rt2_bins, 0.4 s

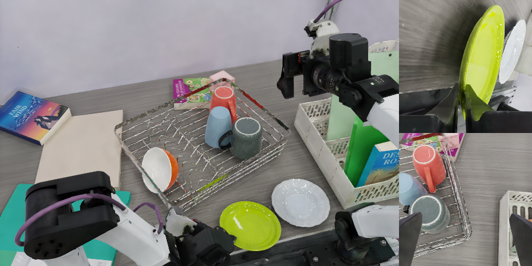R 323 -266 299, 92 9 -37, 10 -100 0, 92. L 93 -36 39, 65 -51 -56, 31 -49 81, 4. Camera -348 148 890, 67 -17 -72, -24 -97 0

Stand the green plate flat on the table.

0 128 128 128 128 128 128 1 128 128 120 128 129 129 255
